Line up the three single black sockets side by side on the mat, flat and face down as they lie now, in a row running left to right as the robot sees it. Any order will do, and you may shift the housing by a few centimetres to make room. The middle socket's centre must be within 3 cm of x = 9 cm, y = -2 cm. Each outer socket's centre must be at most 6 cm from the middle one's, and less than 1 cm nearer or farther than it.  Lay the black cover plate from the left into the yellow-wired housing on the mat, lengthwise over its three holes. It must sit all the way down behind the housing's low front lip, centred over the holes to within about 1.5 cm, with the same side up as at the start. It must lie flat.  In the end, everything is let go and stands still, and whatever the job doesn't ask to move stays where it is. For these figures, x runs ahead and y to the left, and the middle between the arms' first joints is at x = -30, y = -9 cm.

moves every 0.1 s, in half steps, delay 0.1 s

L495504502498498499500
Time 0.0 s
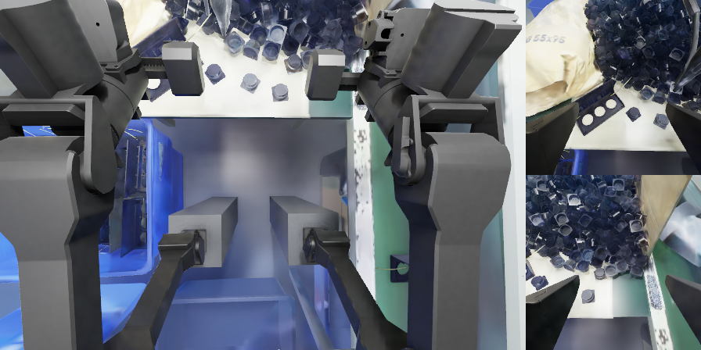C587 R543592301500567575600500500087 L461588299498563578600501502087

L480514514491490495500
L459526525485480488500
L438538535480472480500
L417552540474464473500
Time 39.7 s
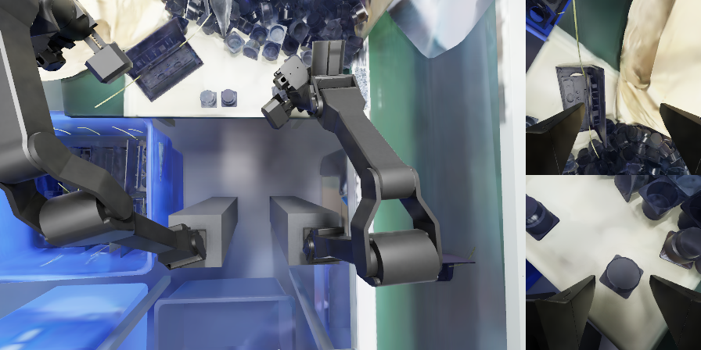C587 R520653308465585540575500566055 L427615318479593530443463574075

R497518508
R497516508
R498510506
R499508504
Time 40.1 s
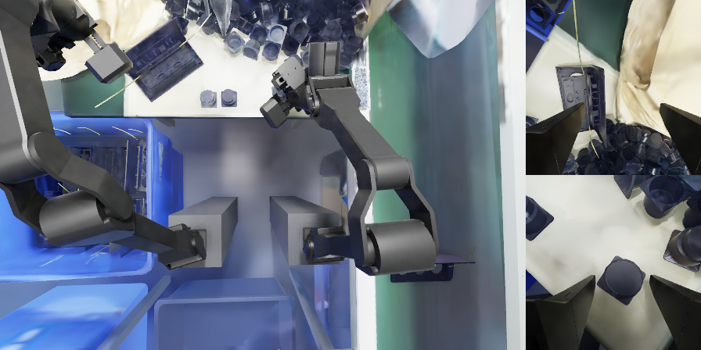C587 R519656309465585540575500566055 L427615318479593530443463574075

R497510501
R499506502500500500478
R500504500500500500478
R502500501500502500492
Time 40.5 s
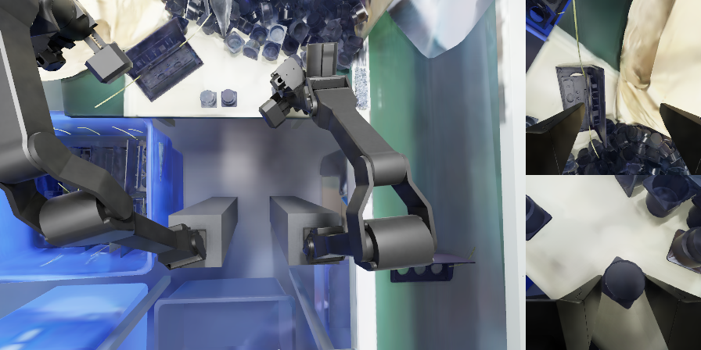C587 R519658309465585540575500566039 L427615318479593530443463574075

hold
hold
hold
R500494500500500500506
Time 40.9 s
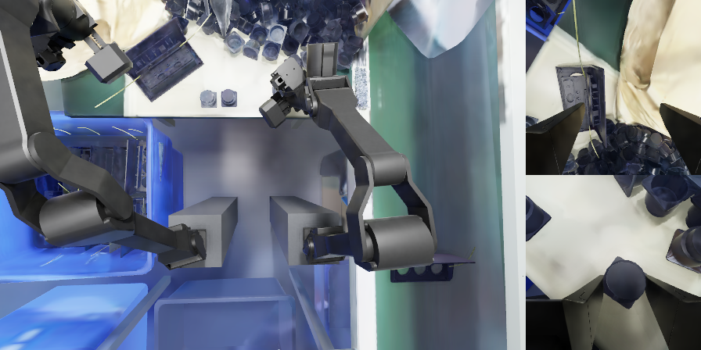C587 R519658309465585540576500565037 L427615318479593530443463574075

R500486500
R496478500
R489472500
R492478499
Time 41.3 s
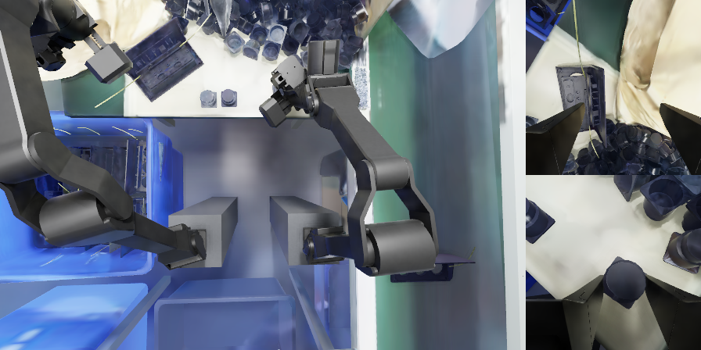C587 R519655309465585540576500565037 L427615318479593530443463574075

R496488500
R497496501
hold
R499496502
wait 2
R487500500
R457502495500506500500
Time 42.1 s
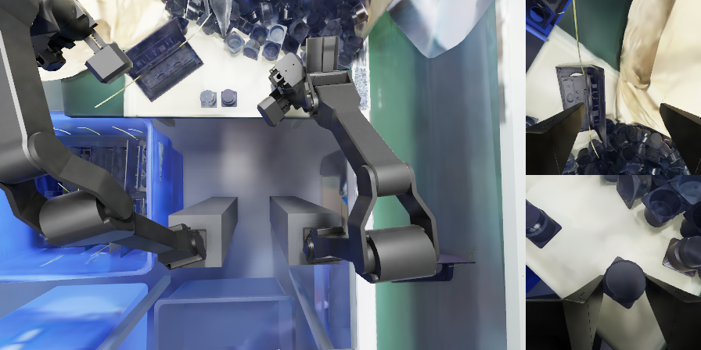C587 R518653309465585540576500566037 L427615318479593530443463574075

R424508487498510499500
R407508481497512501500
R413504481499512502500
R442504485501508503500
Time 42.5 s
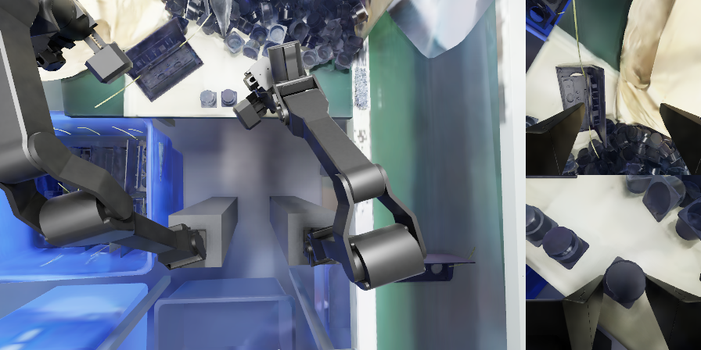C587 R501654306468585542580501560037 L427615318479593530443463574075

R477502494
R496502499
hold
hold
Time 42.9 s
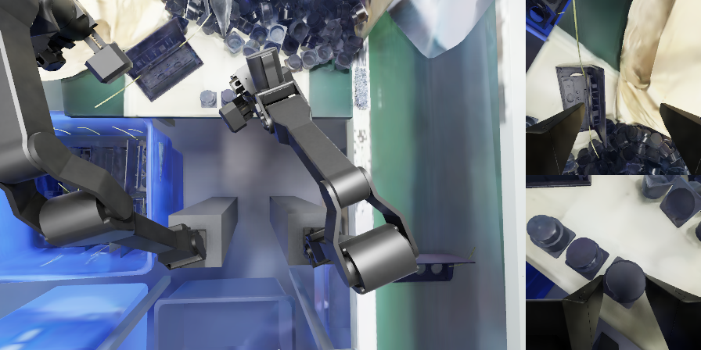C587 R498654305468584543581501558037 L427615318479593530443463574075

hold
R502512501
R503524499
R503524499
R501518498
R500510500500500500514
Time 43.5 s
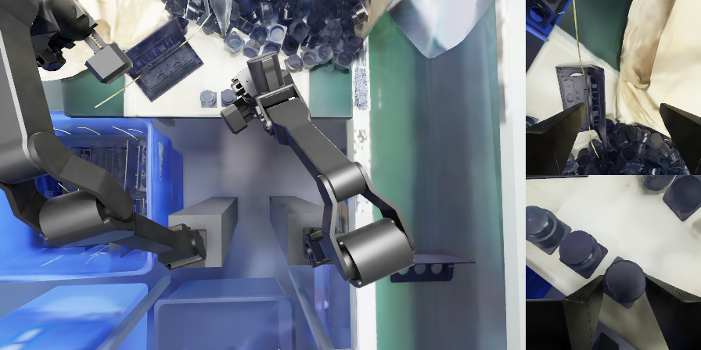C587 R498657305468584543581501558037 L427615318479593530443463574075

R500504500498500499514
R501502498498500499508
hold
hold
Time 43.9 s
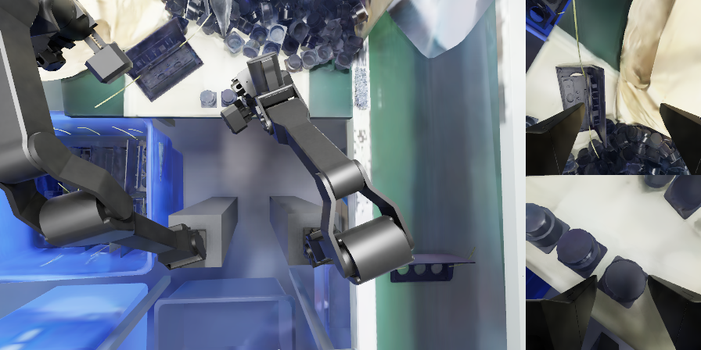C587 R498658305469585543581501558051 L427615318479593530443463574075

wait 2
R501490496
R505480491
R505472491
R507476492
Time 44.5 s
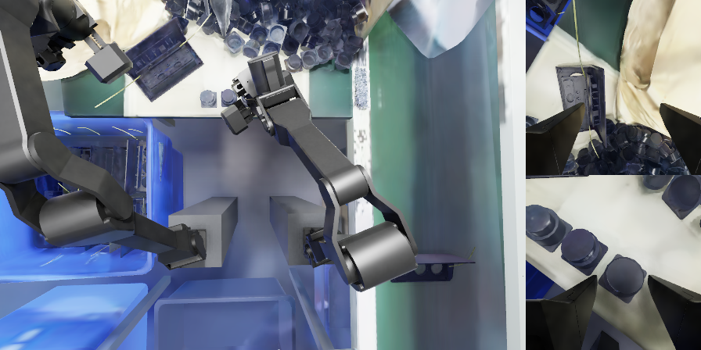C587 R499656304469585543581501558051 L427615318479593530443463574075

R505474493500500500515
R502470494502498501515
R503468497502500501505
R504470495
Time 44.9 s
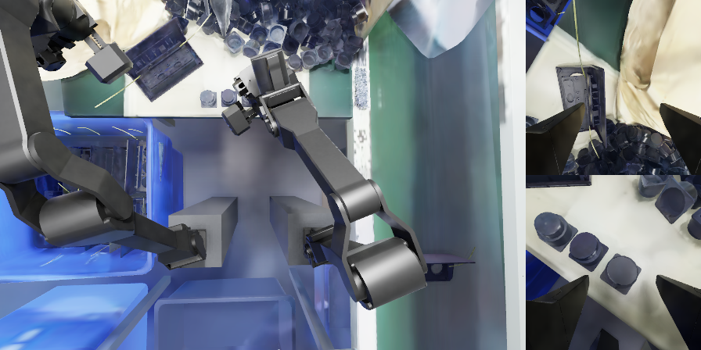C587 R500650303468585543581501558067 L427615318479593530443463574075

R504470495
R501478498
R501478498500500500514
R501474498500500500514
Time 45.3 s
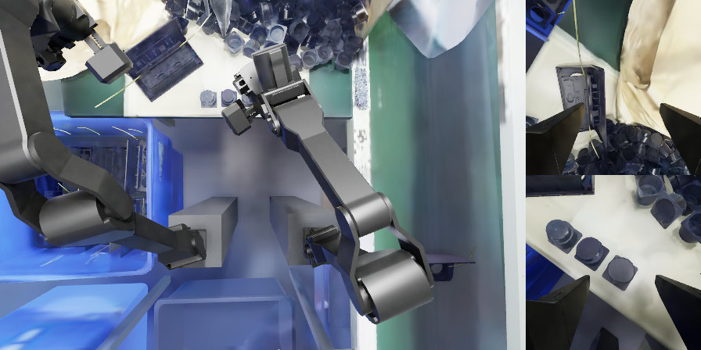C587 R500645302468585543581501558070 L427615318479593530443463574075

R501468498500500500506
R501474498
R500486500
R499496502
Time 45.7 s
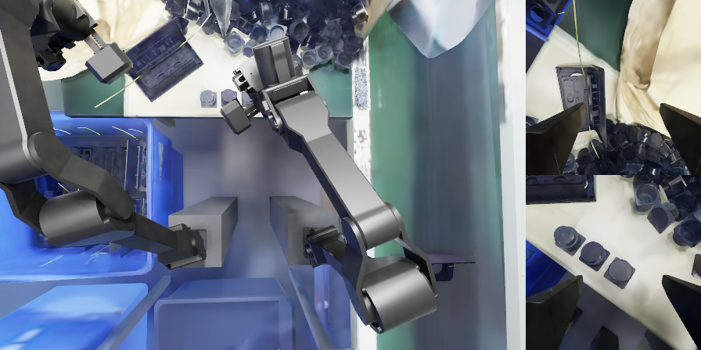C587 R500640301469585543581501558080 L427615318479593530443463574075

hold
hold
hold
hold
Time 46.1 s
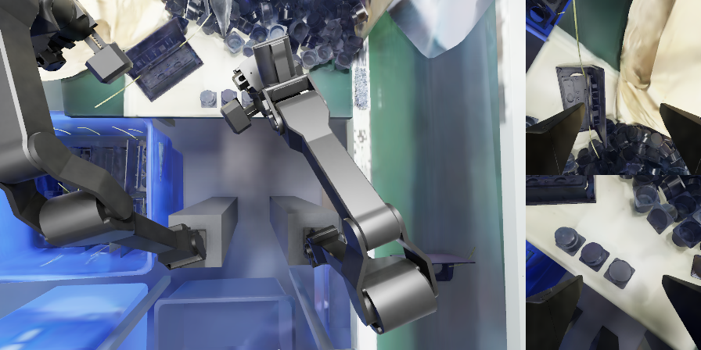C587 R500640302469585543581501558080 L427615318479593530443463574075

hold
hold
hold
hold
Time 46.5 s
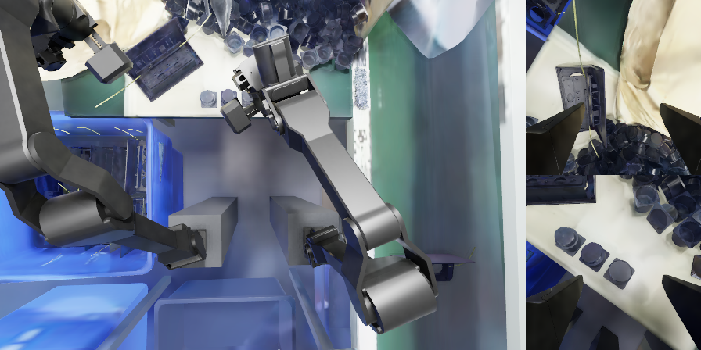C587 R500640302469585543581501558080 L427615318479593530443463574075

hold
hold
hold
hold
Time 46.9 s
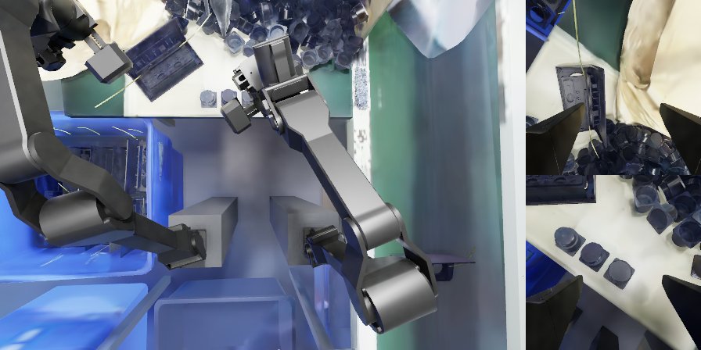C587 R500640302469585543581501558080 L427615318479593530443463574075

done
